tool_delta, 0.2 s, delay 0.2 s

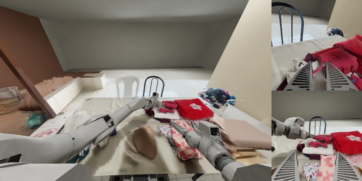R 287 419 329, 1 37 93, 100 2 -2, 119. L 270 532 649, 60 53 60, 78 -23 -58, 41. Base. Camera 634, 0 50 87, 100 0 0

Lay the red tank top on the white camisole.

L503502500499501500502 B500500500
